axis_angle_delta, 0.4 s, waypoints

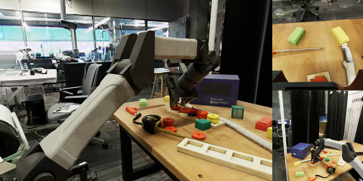R 521 151 31, 15 77 -62, 98 -19 1, 49. Camera 14 -326 234, 54 82 -20, 83 -55 -2

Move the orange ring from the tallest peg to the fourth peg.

position: -0.1 0.0 -0.6; rotation: 0.07 0.89 -0.45 1.7; gripper: 4.9
